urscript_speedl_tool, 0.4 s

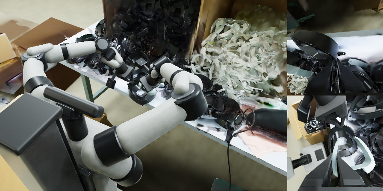R 2 745 808, -38 84 38, 73 3 68, 11. L -63 795 911, 42 90 11, -67 23 71, 10. Camera 843, 0 70 71, 100 0 0

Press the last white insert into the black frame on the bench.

speedl(in_tool([0.018, -0.023, 0.035, 0.04, -0.02, 0.05]), a=5) # right
rq_move(255) # right
speedl(in_tool([-0.002, 0.002, 0.001, -0.02, 0.00, 0.01]), a=5) # left
rq_move(255) # left
